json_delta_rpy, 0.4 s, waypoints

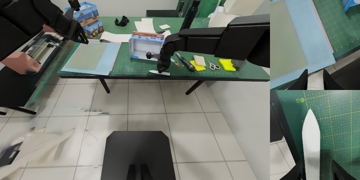R 616 -141 26, 0 2 -100, 97 -23 -1, 41. L 628 267 205, 44 -24 -87, -48 -88 0, 22. Base. Camera 216 26 438, 51 0 -86, 0 -100 0

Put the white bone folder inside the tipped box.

{"right": {"position": {"x": 0.3, "y": 0.4, "z": -13.5}, "rotation": {"roll": 0.0, "pitch": -0.1, "yaw": 0.0}, "grip": 0.42}, "left": {"rotation": {"roll": 0.0, "pitch": 0.0, "yaw": 0.1}}, "base": {"forward": 0.0, "left": -0.1, "turn_left": 0.0}}
